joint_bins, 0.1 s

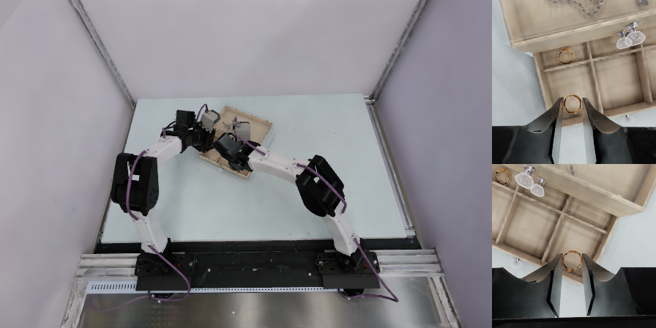R joints 51 123 99 -35 36 44, 378 43 91, 72 -5 -69, -6 -100 1, 21. L joints -11 108 72 -12 21 22, 450 171 81, 54 -47 -70, -65 -76 1, 20. Camera -177 4 972, 51 2 -86, -1 -100 -3

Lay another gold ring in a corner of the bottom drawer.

128 129 128 129 128 128 0 128 130 129 128 128 128 0
